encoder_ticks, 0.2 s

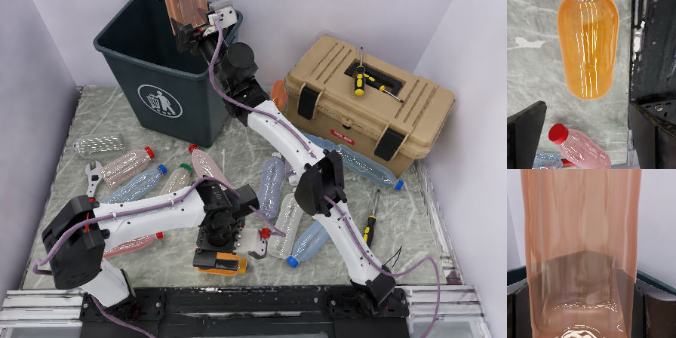R joints 40 145 149 24 6 -2, 557 135 429, 74 49 45, 56 -83 -2, 68. L joints -62 90 65 -65 7 36, 113 93 92, -11 -7 -99, -99 13 10, 82. Camera -175 14 957, 52 -3 -85, -2 -100 3
2500,3700,3738,2315,2113,2023,68,1346,3076,2789,1309,2132,2453,82

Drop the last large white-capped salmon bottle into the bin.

2512,3691,3746,2334,2103,2025,27,1346,3076,2789,1309,2132,2453,82
